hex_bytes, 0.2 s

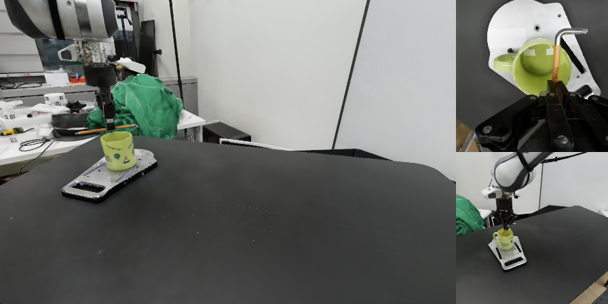R -333 218 622, -2 100 0, 56 1 -83, 7. Camera 374, 1 43 90, 100 -2 0

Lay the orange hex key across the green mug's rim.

8047F880F7FA806805FED
